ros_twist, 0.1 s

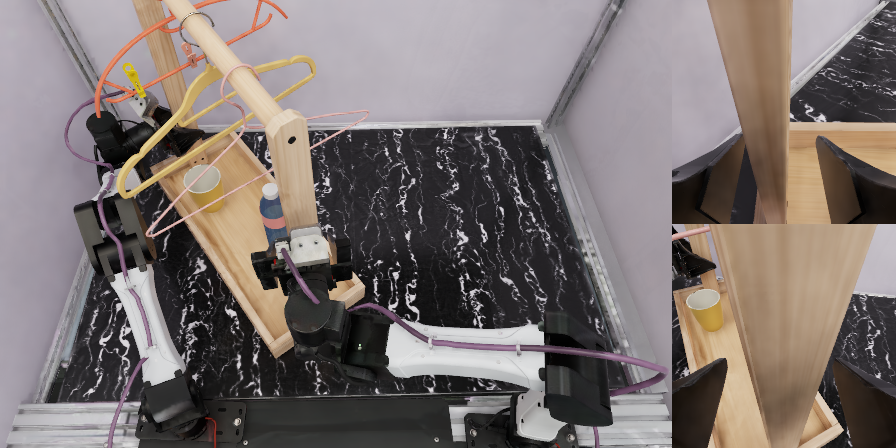R 226 97 300, 98 21 -1, 21 -98 3, 86. L 625 401 148, 65 -76 3, -76 -65 -2, 61. Camera -148 18 946, 54 3 -84, 4 -100 -1

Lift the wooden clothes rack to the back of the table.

right_twist: {linear: {x: 0.000, y: 0.000, z: 0.000}, angular: {x: 0.00, y: 0.00, z: 0.00}}
right_gripper: {position: 0.086}
left_twist: {linear: {x: -0.014, y: -0.008, z: 0.013}, angular: {x: 0.07, y: -0.07, z: -0.11}}
left_gripper: {position: 0.061}
